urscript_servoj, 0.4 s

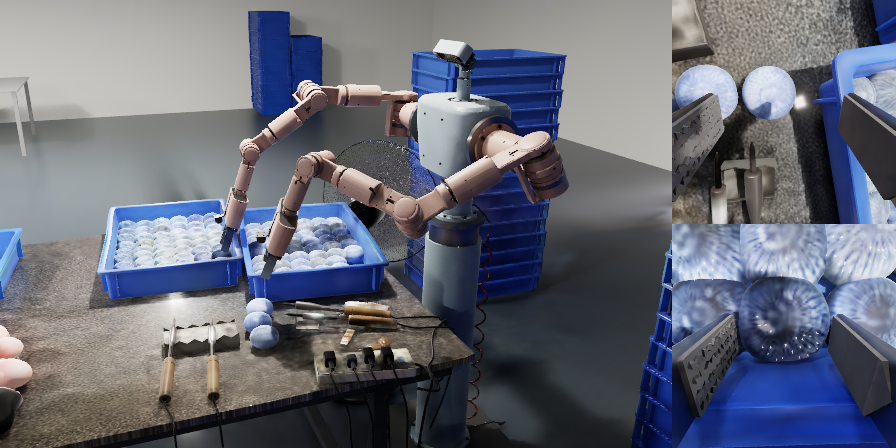R joints 3 89 81 39 11 37 1, 674 -340 81, 31 -4 -95, -13 -99 0, 57. L joints -149 -102 143 -60 -36 82 -37, 626 66 164, 29 -28 -92, -31 -93 18, 73. Camera 986 1615 864, -32 -88 -34, -94 34 0
servoj([0.0549, 1.5604, 1.4127, 0.6721, 0.1849, 0.6401, 0.0116]) # right
rq_move(77) # right
servoj([-2.5979, -1.7771, 2.5005, -1.0399, -0.6296, 1.4281, -0.6445]) # left
rq_move(29) # left

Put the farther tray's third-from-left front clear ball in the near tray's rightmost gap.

servoj([0.0230, 1.5499, 1.4148, 0.6469, 0.1943, 0.6348, 0.0074]) # right
rq_move(80) # right
servoj([-2.5924, -1.7779, 2.5045, -1.0412, -0.6255, 1.4293, -0.6508]) # left
rq_move(28) # left
